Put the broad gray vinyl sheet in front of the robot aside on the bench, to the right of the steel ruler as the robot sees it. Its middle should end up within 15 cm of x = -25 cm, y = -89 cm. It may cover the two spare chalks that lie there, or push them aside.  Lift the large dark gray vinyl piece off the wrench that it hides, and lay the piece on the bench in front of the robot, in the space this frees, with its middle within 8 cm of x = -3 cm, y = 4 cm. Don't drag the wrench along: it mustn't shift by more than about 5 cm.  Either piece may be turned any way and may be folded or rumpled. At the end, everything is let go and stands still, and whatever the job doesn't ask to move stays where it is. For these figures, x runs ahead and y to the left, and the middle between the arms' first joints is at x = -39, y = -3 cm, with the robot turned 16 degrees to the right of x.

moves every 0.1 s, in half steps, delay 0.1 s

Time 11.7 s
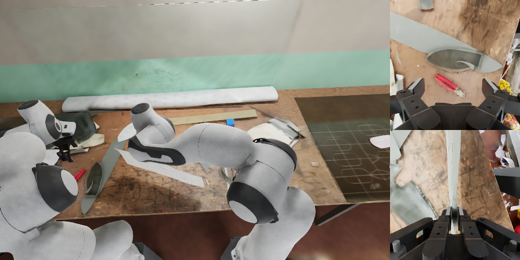C549 R447702384500600499463499407010e534609307 L339701386500600500521500402085e400604288

R587494628500492500491e503512541
R600494632498492501491e506512544
R619494637498492501491e509514549
R636494637500490500491e516516551
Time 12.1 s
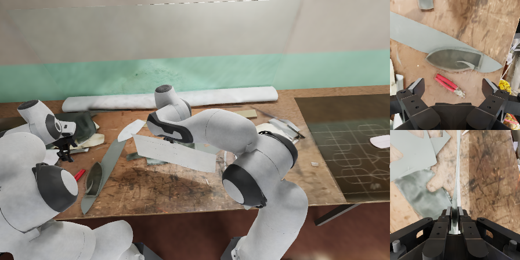C549 R469701412499600499469499405010e536611316 L339701386500600500521500402085e400604288

R655494631500488500491e525516551
R669494625500488500491e531518551
R688496617500490500491e538520553
R701498604501490502491e545520551
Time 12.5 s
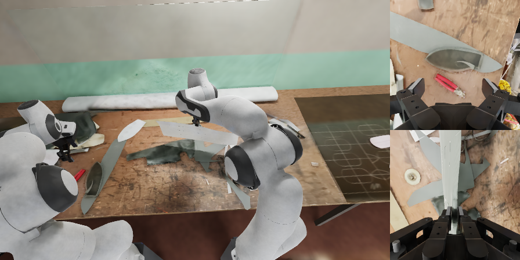C549 R506700440499600499476499403010e543615327 L339701386500600500521500402085e400604288

R712498586501488502491e551522547
R722496571500486500491e556522543
R729498554500488500491e561526541
R732498536500488500491e566526536
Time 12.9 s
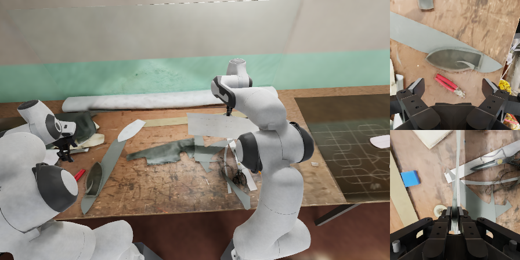C549 R554700455499600500485500401010e555620335 L339701386500600500521500402085e400604288

R732500517500488500491e570526528
R728500497500488500491e570526522
R721500483500488500491e570526516
R712502467500488500491e570526509
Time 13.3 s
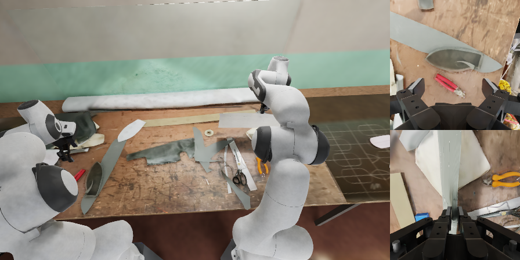C549 R605700455499600500494500400010e570625340 L339701386500600500521500402085e400604288

R699502454500490500491e570526503
R684502444500490500491e566524498
R667500439500490500491e561522495
R650500436500492500491e556522493
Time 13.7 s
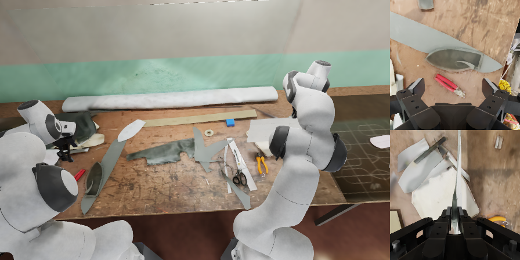C549 R646701443499600500501500400010e584629340 L339701386500600500521500402085e400604288

R633502435500492500491e549520491
R613502439499492498491e543518489
R592502446e537514490
R570500455497496499491e529512491
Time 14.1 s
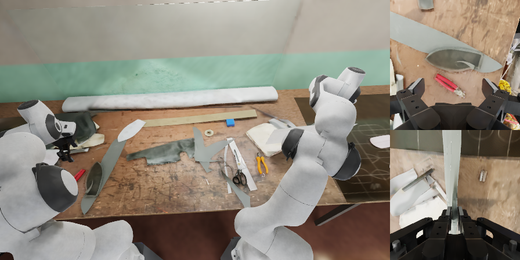C549 R671702429500600500506500400010e593633337 L339701386500600500521500402085e400604288

R549500468e521510493
R526500483e511506496
R507500496e502500499
hold
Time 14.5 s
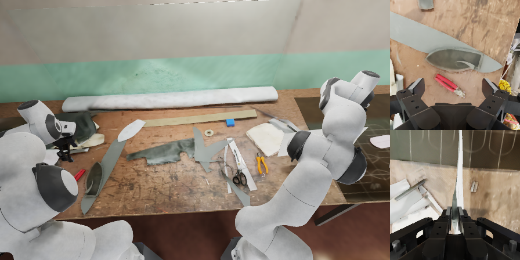C549 R678702425499600500507500400010e597634336 L339701386500600500521500402085e400604288

hold
hold
hold
hold
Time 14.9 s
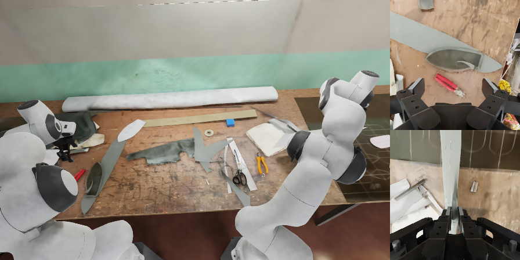C549 R678702425500600499507499400010e597634336 L339701386500600500521500402085e400604288

hold
hold
R502524485 L514508504500500500460
R503550470 L528516508500500500460
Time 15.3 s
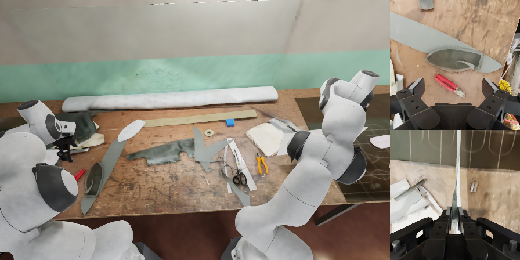C549 R678703424500600499507499400010e597633336 L339701386500600500521500402081e400604288

R504568461 L537520511500500500460
R504554453 L546524513500498500466
R501538445 L555528514500498500476
R502534441 L562532516502500499485
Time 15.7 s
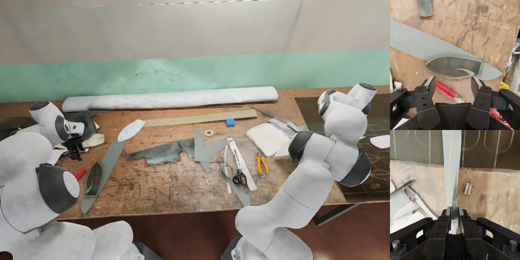C549 R679714414500600499507499400010e595629332 L349706389500600499522499402044e401604288

R503532438 L560532517502500499494
R503530438 L557530514
R505524436 L559530515
R503528436 L560532517
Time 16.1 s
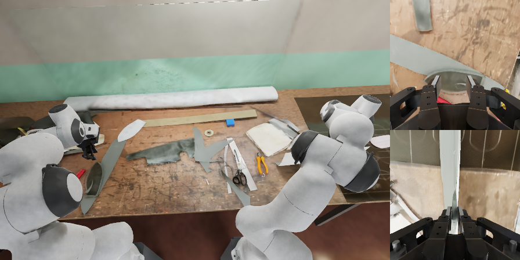C549 R680720400500600499507499400010e593623326 L362713392500600500522500402039e402604289

R504536440 L558532517
R503538442 L558532517
R503540444 L560532517
R502542447 L558532517
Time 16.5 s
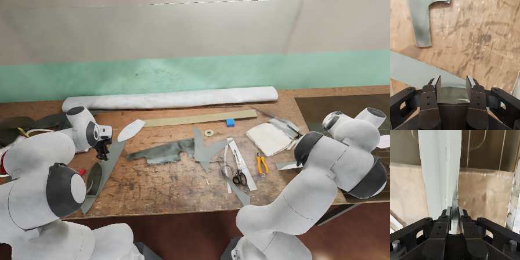C549 R681728388500600498507499400010e593621321 L375719395500600500522500402039e403604292

R503548451 L558532517
R503548451 L558532517
R503546451 L560532517
R503546449 L558532517
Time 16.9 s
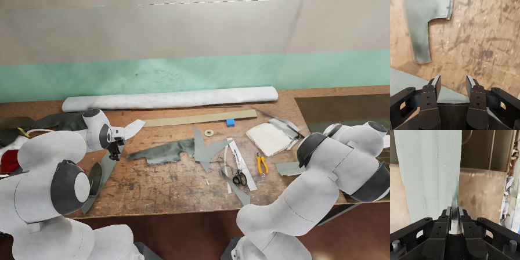C549 R681738376500600499507499400010e594620319 L387726398500600500522500402039e404605296

R501548451 L558534517
R504552453 L558534517
R505552455 L558532517
R506556458 L558530517
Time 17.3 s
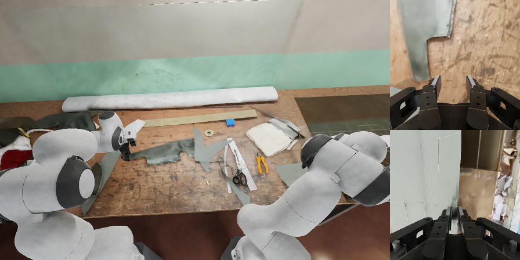C549 R682748366500600499507499400010e596621318 L400732401500600500522500402039e405606301

R504556461 L559530519
R505558463 L559532519
R504546472 L559534519
R503534482 L559534519
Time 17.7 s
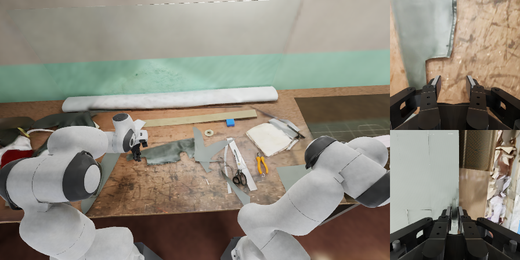C549 R683760357500600499507499400010e600623318 L412739404500600500522500402039e407608308

R501524489 L556532518
R500516494 L556534518
R501508497 L556536518
L556536518
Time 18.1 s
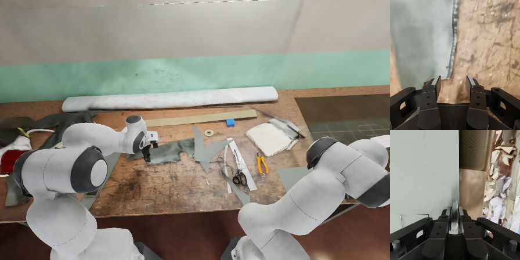C549 R683763356500600499507499400010e602625319 L424746407500600500522500402039e408611316

L552536517
L541532516
L533530513
L526524511
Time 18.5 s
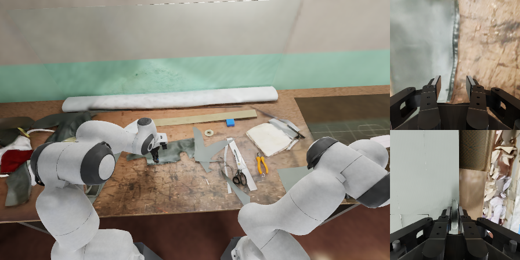C549 R683763356500600499507499400010e602625319 L434753409500600500522500402039e410615322

L522518510
L513510508
L510510505
L510510505
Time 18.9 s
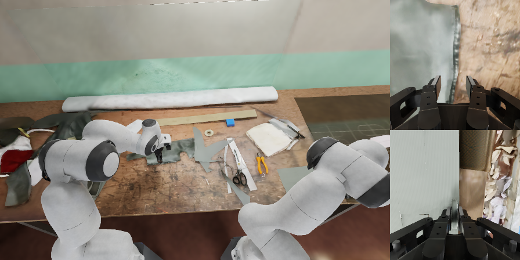C549 R683763356500600499507499400010e602625318 L437755410500600500522500402039e412617326

L511512507
L511512507
L508512506
L510512505
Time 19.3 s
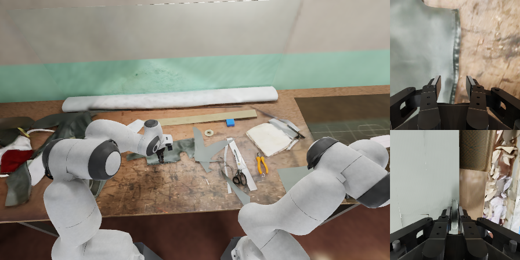C549 R683763356500600499507499400010e602625319 L439757410500600500522500402039e412618327

L508510506
L504504505
hold
hold
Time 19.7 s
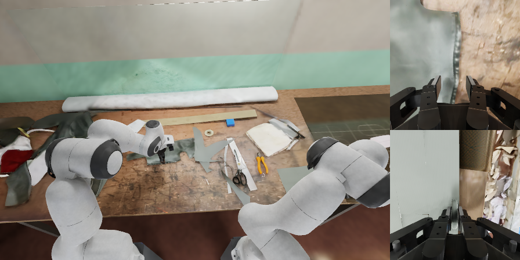C549 R683763356500600499507499400010e602625319 L440758411500600500522500402039e413619328

hold
hold
R500500500500498500529 L500506500
R500500500500498500529 L500514500
R500500500500500500528 L502516499
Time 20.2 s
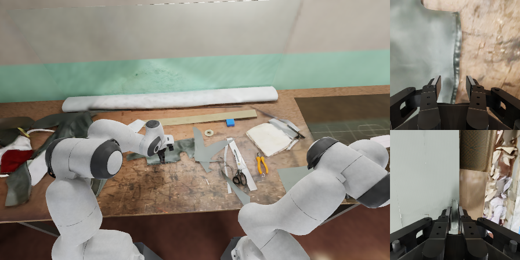C549 R683763356500600499508499400019e602625319 L440759411500600500522500402039e413619329

R499498498500500500520 L502516499
R499498498500500500511 L502512499
L500512500
L500514500
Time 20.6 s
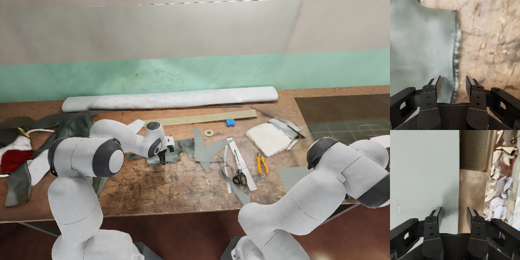C549 R683763356500600500508500400039e602625318 L441762411500600500522500402039e413620330

L503514501
L503512501
L503514501
L500514500
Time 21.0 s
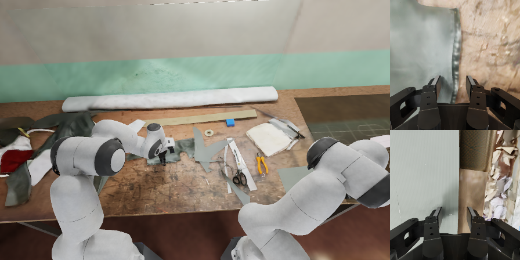C549 R683763356500600500508500400039e602625318 L441764410500600500522500402039e413621332

L501514502
L501514502
L501518502
L500500500
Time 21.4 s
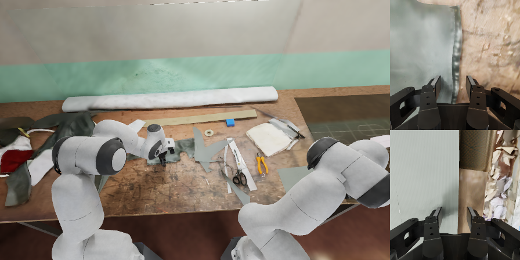C549 R683763356500600500508500400039e602625318 L441766411500600500522500402039e413622333

L500500500
hold
hold
R500486500 L502500499500500500461
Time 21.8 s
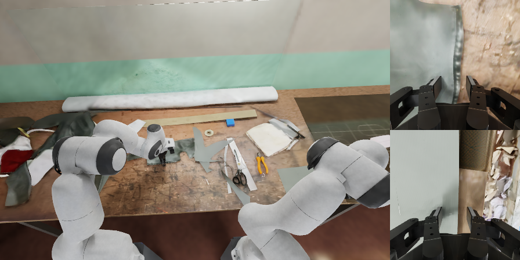C549 R683763356500600500508500400039e601624318 L441766411500600500522500402039e413622333

R500470500 L502496499500500500461
R500448500 L501496497500500500466
R500440500 L501496496500500500475
R498438501 L499486503502500499484
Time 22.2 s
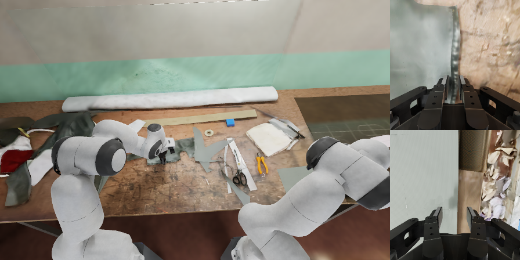C549 R683753356500600500508500400039e598621315 L441765411500600500522500402010e413621331

R498440501 L499470503500500500491
R497440499 L494440508500500500490
R499440498 L492418513499500498490
R500440500 L484410530
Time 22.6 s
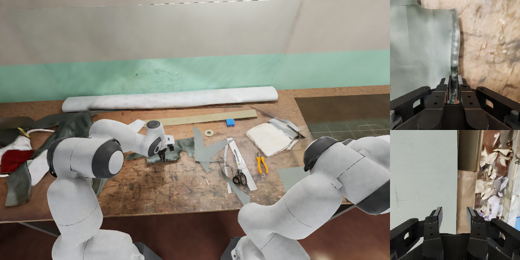C549 R683740356500600500508500400039e592616311 L440754413500600501522501402010e413618327

R501440502 L480414538
R501466502 L488454527
R500490500 L498488507
R500508500 L505508494
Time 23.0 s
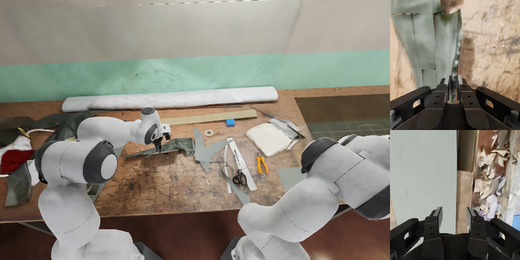C549 R683732356500600500508500400039e589613309 L437743418500600500522500402010e411615323

R503506503
R503500503 L501494502
L500496500
hold
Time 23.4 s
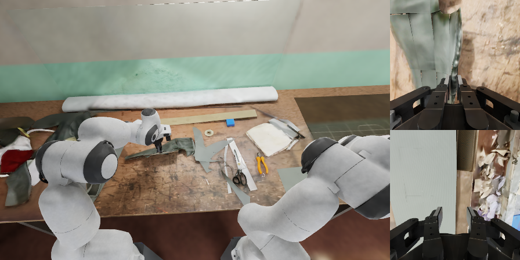C549 R683732356500600500508500400039e589613309 L438744418500600500522500402010e411615323

hold
hold
hold
hold
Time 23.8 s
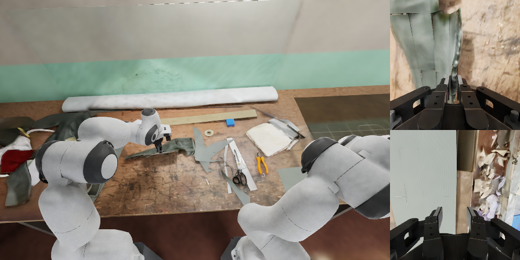C549 R683733356500600500508500400039e589614309 L438744418500600500522500402010e411615323

L485460519
L470418539
L462410506
L465440455
